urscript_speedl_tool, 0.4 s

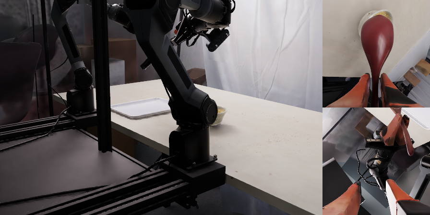R 69 48 1117, -33 19 93, -65 66 -37, 35. L 37 189 1238, 57 66 -49, 77 -64 3, 11. Camera 377, 0 26 97, 100 0 0

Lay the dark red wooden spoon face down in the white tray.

speedl(in_tool([-0.001, 0.000, 0.000, 0.00, 0.00, 0.00]), a=5) # right
rq_move(165) # right
speedl(in_tool([0.143, -0.165, 0.002, 0.63, 0.49, 0.65]), a=5) # left
rq_move(255) # left
